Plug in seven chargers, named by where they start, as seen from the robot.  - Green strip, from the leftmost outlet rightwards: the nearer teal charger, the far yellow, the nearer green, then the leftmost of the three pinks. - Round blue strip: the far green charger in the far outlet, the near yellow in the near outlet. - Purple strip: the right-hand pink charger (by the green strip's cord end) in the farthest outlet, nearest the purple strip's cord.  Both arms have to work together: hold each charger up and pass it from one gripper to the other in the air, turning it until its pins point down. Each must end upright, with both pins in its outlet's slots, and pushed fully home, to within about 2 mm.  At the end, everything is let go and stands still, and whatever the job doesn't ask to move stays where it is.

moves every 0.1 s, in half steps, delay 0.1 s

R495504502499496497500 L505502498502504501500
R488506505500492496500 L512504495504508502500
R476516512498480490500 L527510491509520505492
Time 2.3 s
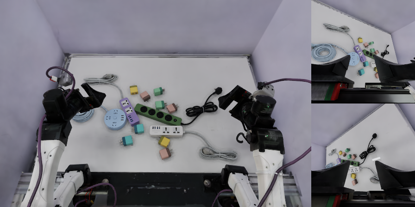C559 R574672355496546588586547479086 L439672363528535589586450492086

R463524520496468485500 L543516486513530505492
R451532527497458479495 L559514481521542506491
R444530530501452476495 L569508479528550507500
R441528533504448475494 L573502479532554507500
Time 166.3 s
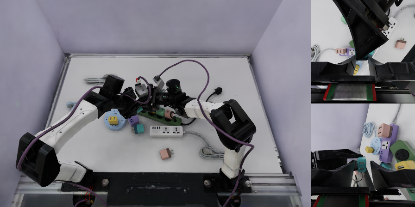C559 R477698366405525517529593522052 L477698361557573538551505414041

hold
R500498500501498503460
R500498500501498503460
R501498498502498501460
R501502498500498500475
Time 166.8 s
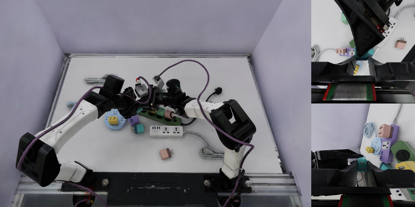C559 R477697366405524518528593522026 L477698361556574538551505414041

R503502499500500500475
R501502498500500500475
L500500500500500500523
L500500500500500500523
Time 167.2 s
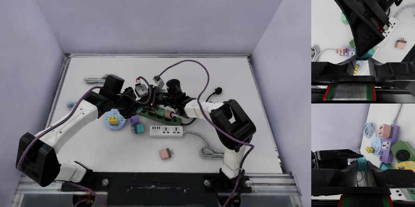C559 R477697366405524518528593522026 L477698361556574537551505414041

L500500500500500500522
hold
R499496502
R499496502
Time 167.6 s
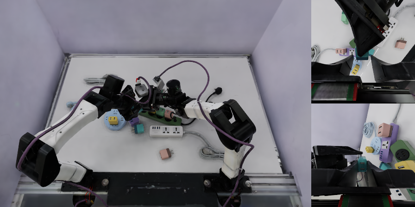C559 R477698366405525517528593522026 L477698361556574537551505414063

R499496502
L497492496
R499496502 L494484495
R500496504504498497490 L479464489
R500498504507496495490 L465448485497498496500
R499500511516490486490 L442442491491494491500
R499498515523486480490 L426444496486492484500
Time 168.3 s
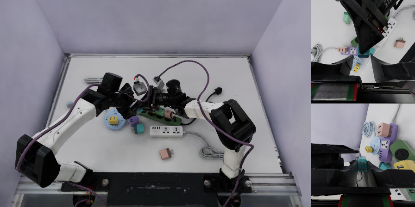C559 R477698365405526517530593523026 L474694362556573538552505415063

R497496514522486482490 L438464494485494486500
R502504510524484479490 L440482494479496483500
R505514507524482474490 L443488494474498480500
R505516507522484475490 L450488497477498479500
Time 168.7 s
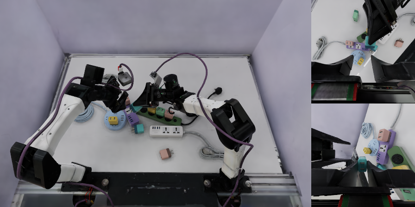C559 R476697368406531515535587536026 L462687365557571540559498420063

R504512511525482472490 L457496501478498482500
R505516512530480468490 L474504489479504483500
R507516517534480463490 L489504486482506487500
R509518518538478461490 L496504487488506489500
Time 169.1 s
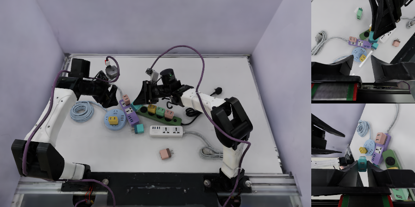C559 R476697371409540512540577550026 L454685368560570538563488423063

R510522512537478458490 L506504483491506491500
R510526512538478456490 L508504484493506492500
R512528511536478455490 L507504486494504495500
R514526512536478455490 L505504487494504495500
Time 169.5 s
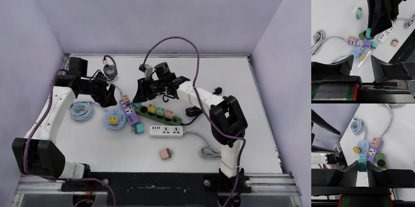C559 R476697374414550512545561565026 L454685367562570536562485423063

R515524514538478456490 L504504488496504496500
R517522515538478456490 L502504492
R517520515538478456490 L500504496
R516518517538478456490 L499506497
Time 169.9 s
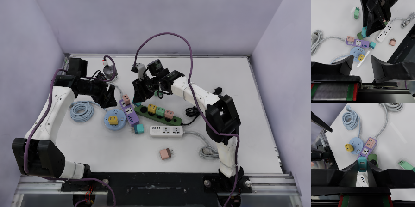C559 R475700377424564514546537581026 L454684366564569534560482422063

R518516518538478456490 L499506497
R519516516537478458490 L498506499
R520522514530482463490 L498506499
R520526510524486470490 L498506499
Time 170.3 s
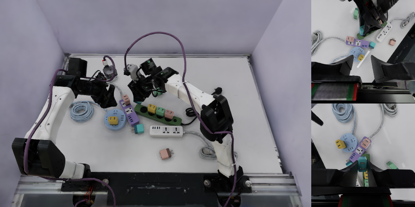C559 R475701380434573518540513591026 L455684366565569533560482422063

R519534507515492479490 L498506499
R515536505510496485490
R515540501505498489490
R515542496504498493490
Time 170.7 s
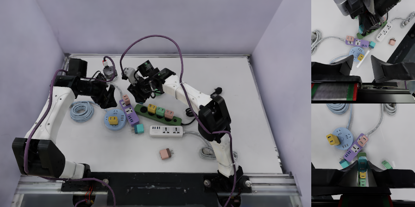C559 R477705381440577521536503593026 L454685366564569533560481422063

R513532497
R510518498
R510504503
R511500501506502501490
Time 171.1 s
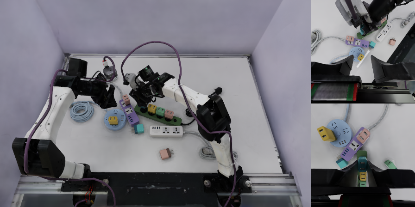C559 R479712380442579519536503593026 L454685366564569533560481422063

R513496500
R511488501505502503490
R515488501
R513488500
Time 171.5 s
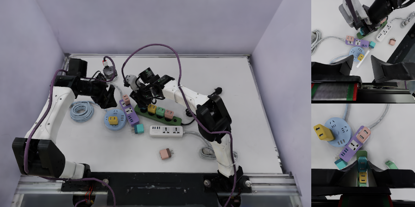C559 R479715380442579520535502594026 L454685366564569533560481422063

R513488497
R513488497
R513488497
R513488497
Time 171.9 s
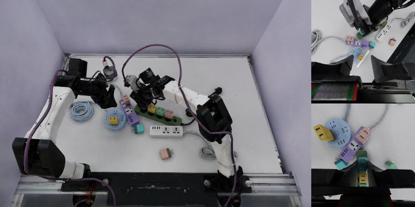C559 R479715380441578521535502594026 L454685366564569533560481422063

R513488497
R513488497
R512488499
R509488500
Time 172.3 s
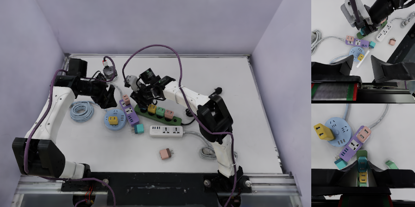C559 R480715379441578521535502594026 L454685366564569533560481422063

R506490501
R502492501
R500496500
hold
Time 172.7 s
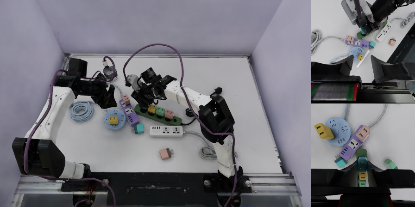C559 R481713379442578521536501593026 L454685366564569533560481422063

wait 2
R499500502
R502496501
R504496502502500501490
R504496502
R501496503
R499494502
R498494504
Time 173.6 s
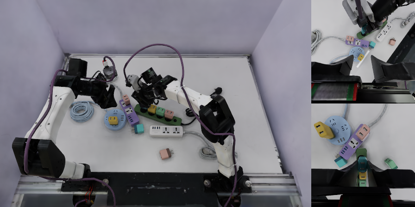C559 R481713379442579521536501593026 L454685366564569533560481422063

R498494504
R498496504
R498496504
R498498504
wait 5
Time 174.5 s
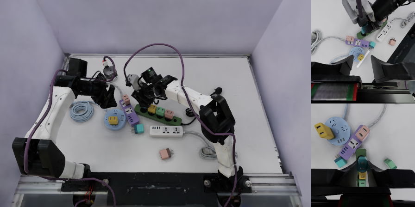C559 R481713379442578522536501593026 L454685366564569533560481422063

hold
R501502498
R502504496
R502506496
R502508496
R501508498
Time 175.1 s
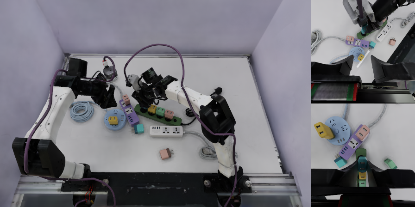C559 R481713379442578522536501593027 L454685366564569533560481422063

R501508498
R500504500
hold
hold
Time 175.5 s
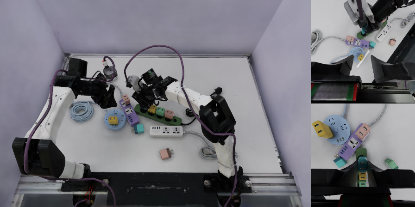C559 R482714379442578522536501593027 L454685366564569533560482422063

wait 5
R500504500
R500508500
R500512500
R501518498
R501514498
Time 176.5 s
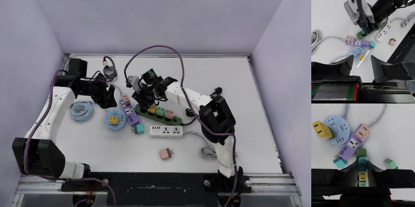C559 R481714379441578522536500593027 L454685366564569533560482422063

R501512498
R501508498
R501510498
R501508498
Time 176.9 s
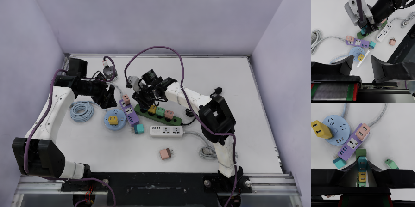C559 R481715379441578522536500593027 L454685366564569533560482422063

R501508498
R501508498
R501508498
R501508498
R501506498
R501506498
R501504498
R501504498
R501506498
R501504498
R501504498
R501504498
R501504498
R501504498
R501504498
R501510498
R500514500
R500518500500500500490
R500520500
R509538491496500496490
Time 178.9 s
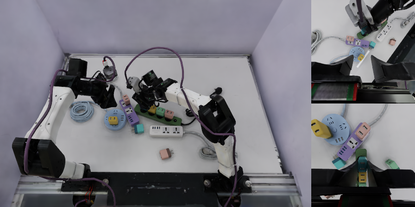C559 R481717379441578523536500593027 L454685366564569533560482422063

R520554483489502490490
R525564477485502486490
R530574472482502482490
R534584468480502478490
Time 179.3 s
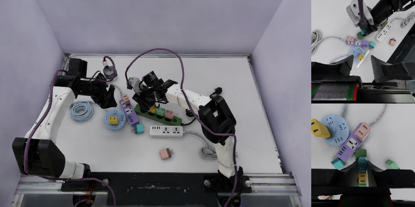C559 R481717379440577523536499593027 L454685366564569533560482422063

R540596464477502475490
R545604460473502473490
R547612456470502471490
R551620452469502469490
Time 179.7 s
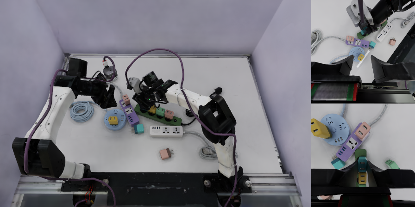C559 R481718379440577523536499593027 L454685366564569533560482422063

R555624449466502465490
R556622447466502465490
R557626446466502465490
R556624447466502465490
R554624447466502465490
R556624447466502465490
R556624447466502465490
R554624447466502465490
R556624447466502465490
R556624447466502465490
R554624447466502465490
R554624447466502465490
R556624447466502465490
R556624447466502465490
R554624447466502465490
R554624447466502465490
R500500500500500500490
hold
R504506497
R504508497
R505508498499500497527
R505508498499500497527
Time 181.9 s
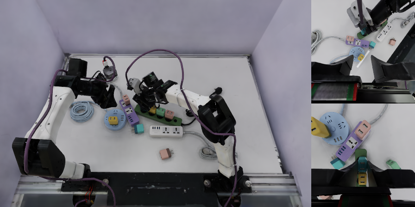C559 R482719379441577523536500593027 L454685366564569533560482422063

R505508498499500497525
R503504499
hold
hold
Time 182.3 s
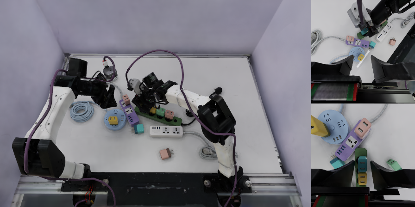C559 R482719379441578523536500593052 L454685366564569533560482422063

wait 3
R500496500
R500492500
R498478499
R497464501
R496438504
R492414507
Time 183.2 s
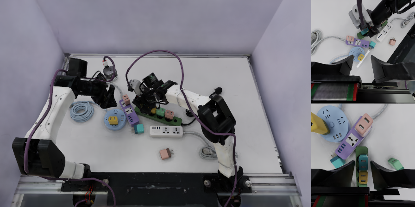C559 R483720378443580521536501593052 L454685366564569533560482422063

R495400513506496505500
R504400515506492505500
R519422525509482509500
R529444535512470513500
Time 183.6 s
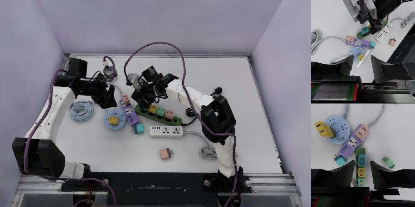C559 R483710380442579522535499594052 L454685366564569533560482422063

R539472542515460514500
R538480548518452518500
R533488550521444520500
R528498548521440520500
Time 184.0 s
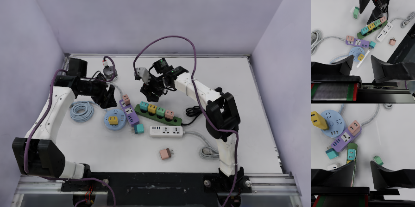C559 R490708388438576519525496597052 L454685366564569533560482422063

R523508547520438519500
R521514547519436521500
R520512541517440520500
R516508530515444519500
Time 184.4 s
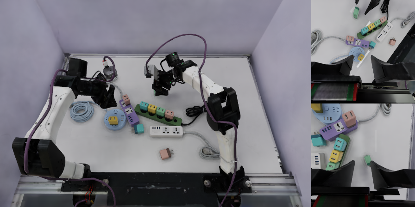C559 R499710399429570509499486599052 L454685366564569533560482422063

R512504517512452517500
R498498499506464514500
R496500491502470514500
R496502491498474513500
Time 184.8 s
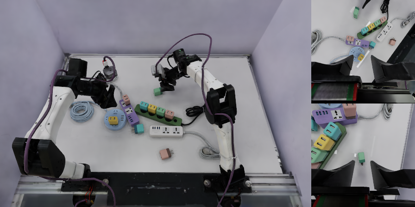C559 R503712405425566500481478596052 L454685366564569533560482422063

R496504498498478513500
R502508501499482511500
R502510496497484510500
R496502494495486509500
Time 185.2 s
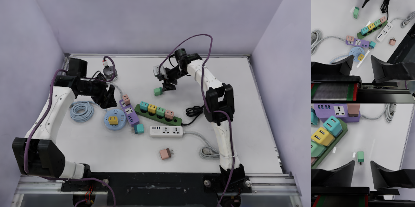C559 R505714406424565496474476593052 L454685366564569533560482422063

R492500494496488512500
R491504491495490511500
R493506487493492510500
R492506489491494509500
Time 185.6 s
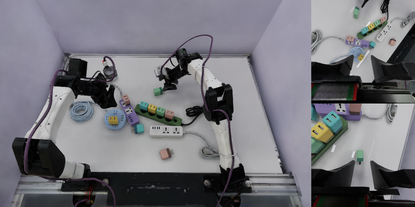C559 R505715407423564494470473592052 L454685366564569533560482422063

R492504489491496509500
R490500488492496507500
R489494490494496508500
R489494490494496508500
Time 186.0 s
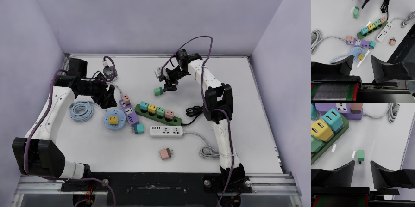C559 R505716407423564492469474592052 L454685366564569533560482422063

R490494493494498508500
R494498495495498506500
R497500496
hold
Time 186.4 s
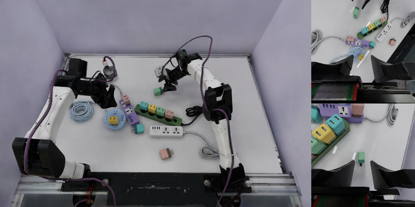C559 R504716406421561490469475592052 L454685366564569533560482422063

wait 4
R499506502
R501514503
R501530503
R501542503
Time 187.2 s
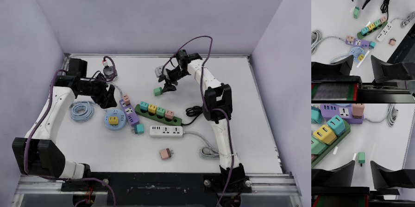C559 R504716406421560489469476592052 L454685366564569533560482422063

R502552501
R502538501
R502532505
R503532504
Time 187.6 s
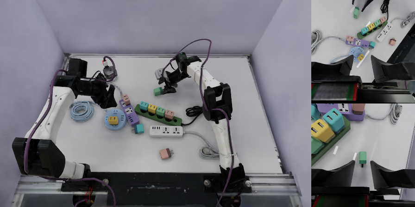C559 R504720406421560489469476592052 L454685366564569533560482422063

R502536501
R503540499
R501536498501498498500
R501532498
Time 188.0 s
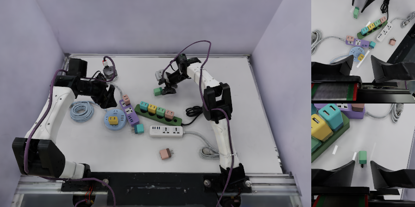C559 R504722406421560489469476592052 L454685366564569533560482422063

R502532496
R502528496
R502524496
R501520498
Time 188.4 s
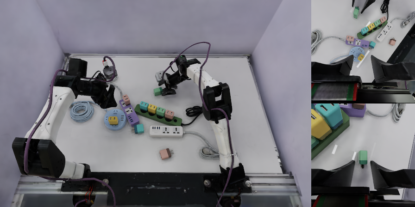C559 R504725407421560489468475591052 L454685366564569533560482422063

R502520496
R502520496
R502518496
R501512498
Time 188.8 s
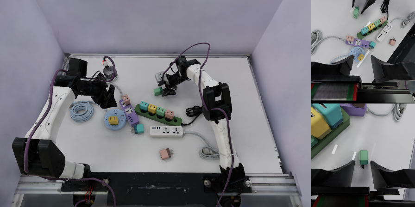C559 R504726406421560489468475591052 L454685366564569533560482422063

R500504500
hold
hold
hold
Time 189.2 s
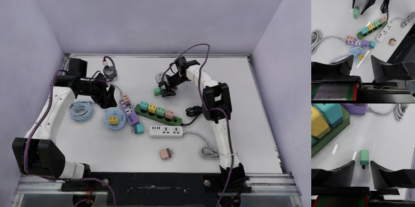C559 R504727406421560489468475591052 L454685366564569533560482422063

R501500498500500500460
R501500498500500500460
R500498500500500500460
R502498501500500500475
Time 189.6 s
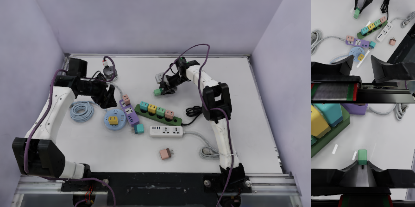C559 R504727406421560489468475591026 L454685366564569533560482422063

R502496501500500500475
R502498501500500500475
R500486500 L503500504496498498500
R500476500 L503502508494496495500
R500448500 L505502521487490487500
R499420502 L509502531480484478500
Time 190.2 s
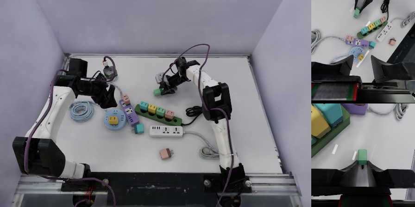C559 R504727406421560488468476592026 L454686366564569532560480423063

R494394504 L513496540476480472500
R490388497502502505490 L519490543476480468500
R490408488 L520484535481484470500
R478418478493502510490 L522482536480484468500
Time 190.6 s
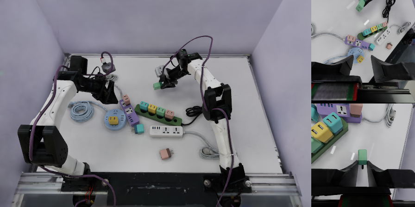C559 R504715408421560490468473591026 L454689371567568530566466433063

R463406472493502519490 L522482536479482467500
R457410474494502521490 L520482535482484469500
R436400468497502532490 L520484537480484468500
R420392464499502542490 L521484538479482467500
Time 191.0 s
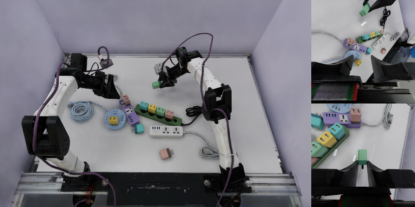C559 R502711406419557489471476593026 L455690376571564529567451444063

R426398469502502541490 L520480535483486471500
R411398477507502548490 L520482537480484468500
R406404482507504553490 L519482539479482467500
R420418484506504546490 L516480535484484470500
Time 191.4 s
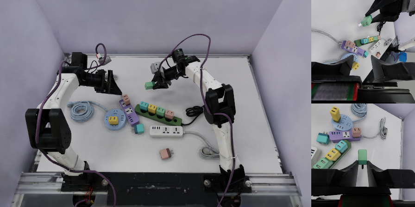C559 R493706400412545489477477594026 L457691381575559529565439456063

R419420488511502546490 L518482536483484471500
R424418495513502545490 L520480535483486471500
R435424492512502542490 L520480535483488471500
R449422494513500536490 L515482528489492477500
